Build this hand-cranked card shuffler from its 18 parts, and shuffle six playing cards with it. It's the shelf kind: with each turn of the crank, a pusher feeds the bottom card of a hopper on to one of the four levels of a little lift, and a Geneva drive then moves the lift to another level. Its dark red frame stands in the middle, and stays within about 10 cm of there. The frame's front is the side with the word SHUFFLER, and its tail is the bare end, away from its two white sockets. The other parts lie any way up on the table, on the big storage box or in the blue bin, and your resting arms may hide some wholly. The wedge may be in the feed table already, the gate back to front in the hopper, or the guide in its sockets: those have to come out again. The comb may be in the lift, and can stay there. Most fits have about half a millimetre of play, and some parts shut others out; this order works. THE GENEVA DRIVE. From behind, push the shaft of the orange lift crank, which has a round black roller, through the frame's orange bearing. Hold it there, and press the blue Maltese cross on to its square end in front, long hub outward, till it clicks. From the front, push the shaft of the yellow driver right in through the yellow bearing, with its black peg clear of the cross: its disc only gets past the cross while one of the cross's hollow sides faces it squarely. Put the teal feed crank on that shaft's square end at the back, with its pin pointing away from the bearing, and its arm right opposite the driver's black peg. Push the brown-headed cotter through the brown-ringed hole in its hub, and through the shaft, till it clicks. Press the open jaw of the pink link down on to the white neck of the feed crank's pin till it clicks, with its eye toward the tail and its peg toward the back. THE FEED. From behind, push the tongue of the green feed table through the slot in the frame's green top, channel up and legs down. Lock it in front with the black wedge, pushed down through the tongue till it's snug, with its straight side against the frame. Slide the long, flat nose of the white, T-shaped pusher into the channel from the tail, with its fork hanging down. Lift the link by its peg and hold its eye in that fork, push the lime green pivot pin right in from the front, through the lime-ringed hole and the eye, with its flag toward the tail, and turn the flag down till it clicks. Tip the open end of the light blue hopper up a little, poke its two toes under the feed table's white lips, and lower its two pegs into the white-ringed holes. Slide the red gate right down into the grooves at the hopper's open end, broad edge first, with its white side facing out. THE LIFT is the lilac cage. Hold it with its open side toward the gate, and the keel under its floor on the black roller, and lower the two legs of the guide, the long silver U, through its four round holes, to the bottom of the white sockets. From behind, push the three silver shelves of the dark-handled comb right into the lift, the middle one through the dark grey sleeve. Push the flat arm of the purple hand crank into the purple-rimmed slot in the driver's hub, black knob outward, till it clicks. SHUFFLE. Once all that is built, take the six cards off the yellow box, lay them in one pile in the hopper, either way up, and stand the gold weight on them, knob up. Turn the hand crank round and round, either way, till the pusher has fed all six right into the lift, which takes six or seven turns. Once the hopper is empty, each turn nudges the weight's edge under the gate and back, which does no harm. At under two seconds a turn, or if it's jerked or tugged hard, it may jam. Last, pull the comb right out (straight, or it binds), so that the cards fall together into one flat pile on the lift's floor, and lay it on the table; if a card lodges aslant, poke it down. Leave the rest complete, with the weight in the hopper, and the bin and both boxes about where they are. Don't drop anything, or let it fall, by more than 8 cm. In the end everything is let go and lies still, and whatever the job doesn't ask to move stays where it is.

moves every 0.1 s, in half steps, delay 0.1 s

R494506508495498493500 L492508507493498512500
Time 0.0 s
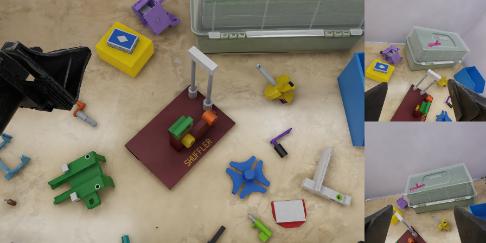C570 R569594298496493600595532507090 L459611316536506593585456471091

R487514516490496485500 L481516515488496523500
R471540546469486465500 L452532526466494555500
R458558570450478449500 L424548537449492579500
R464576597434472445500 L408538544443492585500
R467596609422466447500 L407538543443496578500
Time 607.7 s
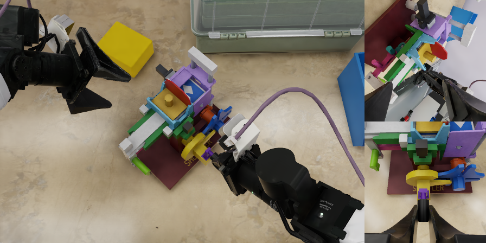C570 R517684299436546561570503571016 L470667327572565526556424533076

R532522526501502489490
R533526527501502489490
R533530527500502491490
R532532526500502491490
R530538525502502492490
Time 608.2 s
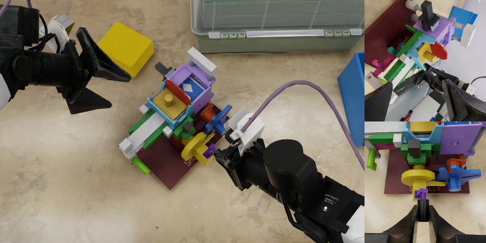C570 R519684301435546560569505572016 L470667327572565526556424533076

R527540521503500490490
R523542517502500492490
R520542513502498492490
R518544512501498494490
R518544509501498494490
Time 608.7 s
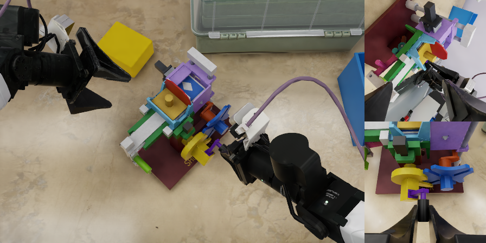C570 R522687304436546561570504571017 L470667327572565526556424533076

R515546506501498494490
R512544504500496496490
R511546501498496495490
R509546500498496495490
R507546499
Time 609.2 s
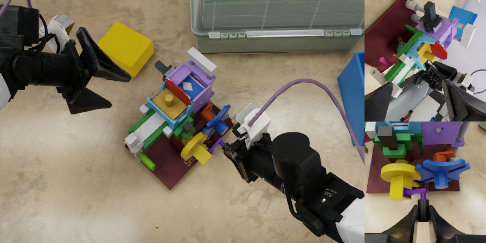C570 R523690306437547562571503570016 L470667327572565526556424533076

R506546497
R505540496
R502536492
R500536491498494499490
R498540490498494499490
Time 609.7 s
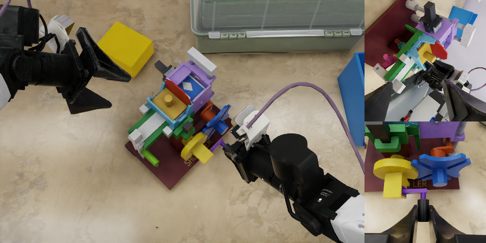C570 R524694307438547562571502570016 L470667327572565526556424533076

R497542489498494499490
R498540487498494499490
R498538487
R498532487
R496532486
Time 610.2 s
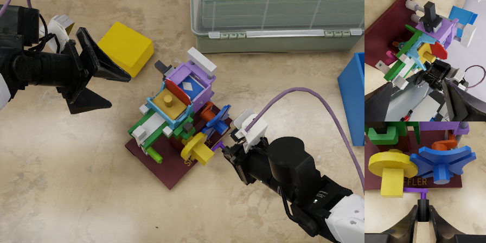C570 R524698307438548562571502570016 L470667327572565526556424533076

R493532483
R492534482
R490534481
R490532481
R490532481496496503490
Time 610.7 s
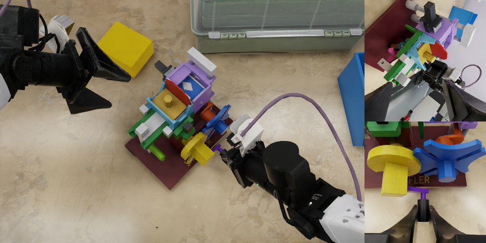C570 R523701306438548562571501571017 L470667327572565526556424533076

R492526482498496504490
R490524481497496505490
R488520480498496504490
R485520476498496504490
R484520475
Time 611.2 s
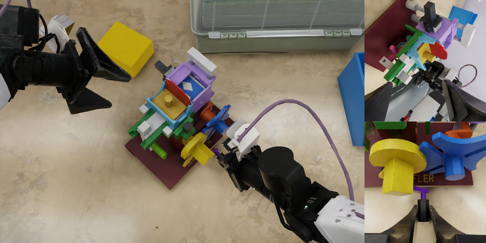C570 R521703304438548562571501571017 L470667327572565526556424533076

R484520475497496505490
R484520475497496505490
R486516479497496505490
R486512479497496505490
R486510479500496504490
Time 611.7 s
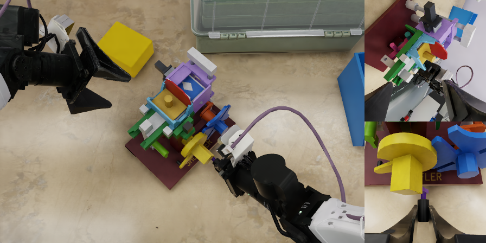C570 R519705302438548562571501571017 L470667327572565526556424533076

R483510477500496504490
R479508475499494506490
R479506475499494506490
R480504478499496506490
R483504482499496506490
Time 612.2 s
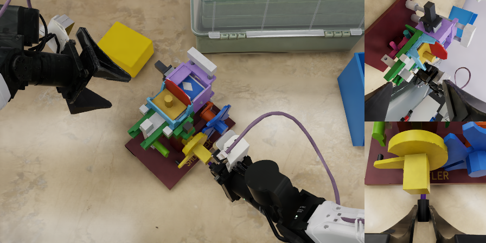C570 R517706300438549561570501571017 L470667327572565526556424533076

R484500483501496507490
R485498485502498505490
R483496484502498505490
R483494484
R484494487
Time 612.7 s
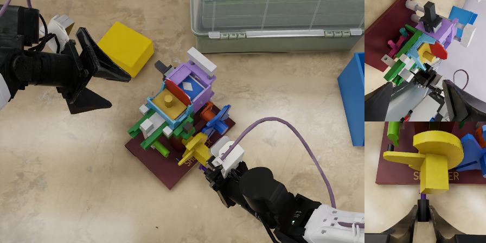C570 R514705297436548560569502572017 L470667327572565526556424533076

R484492487
R486492488
R485490490
R487488491
R485486490
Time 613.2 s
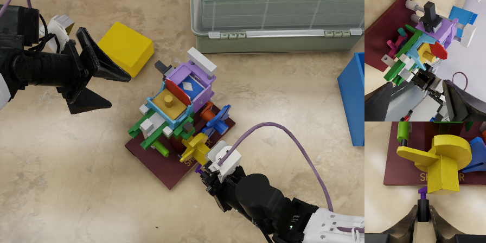C570 R512704295436547561569502572017 L470667327572565526556424533076

R485484490
R485484490
R487484491501500503490
R488486493
R489486494
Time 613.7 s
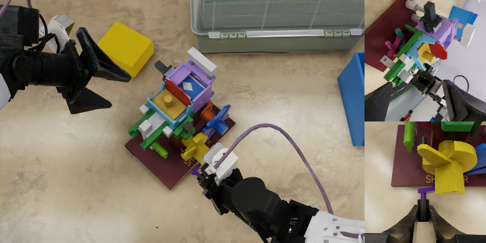C570 R510702293435546561569502572017 L470667327572565526556424533076

R491484495
R489480494
R489478494
R488478496
R490478497
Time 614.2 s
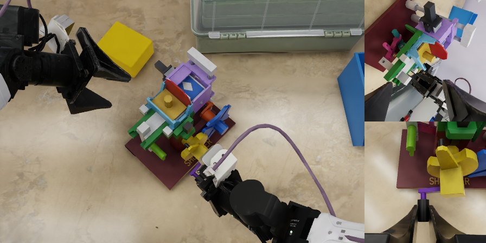C570 R509699292435546561569502573017 L470667327572565526556424533076

R492482498
R494482499
R496480500
R496478500499502502490
R496476503
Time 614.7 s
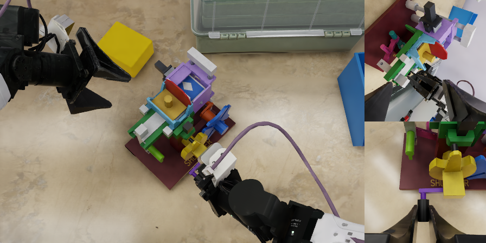C570 R509696291435546561569502572017 L470667327572565526556424533076

R496478503
R498478504
R498484504
R500484504
R502484505
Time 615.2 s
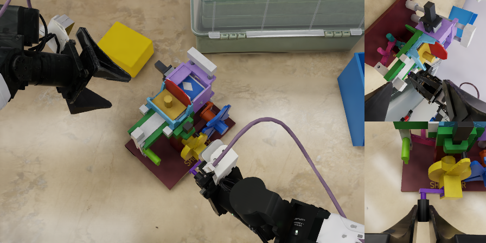C570 R509693291435546561570503572017 L470667327572565526556424533076

R502482508501500498490
R504480509
R502480508
R504480509
R502484508
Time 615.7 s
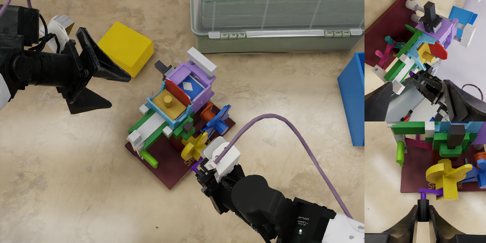C570 R510690292436546562570503571017 L470667327572565526556424533076

R502488508
R504488509501498498490
R507488513
R509486514
R510486515
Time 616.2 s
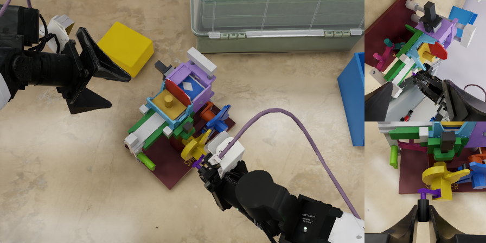C570 R511687293436545563571503570017 L470667327572565526556424533076

R509486516503496495490
R509488516503496495490
R509490516503498495490
R513492518505498496490
R515494519505500496490
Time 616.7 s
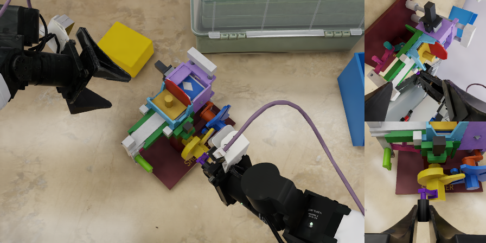C570 R513686295437546562571503570017 L470667327572565526556424533076

R516494520506500494490
R518496521504500493490
R521496525504502493490
R523496526504502493490
R524498527505504491490
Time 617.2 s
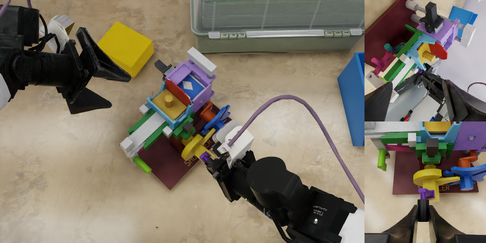C570 R514685297436546562571504570016 L470667327572565526556424533076

R524502527505502491490
R527506526505502491490
R527508526503502490490
R529512527503504490490
R530514525500502491490
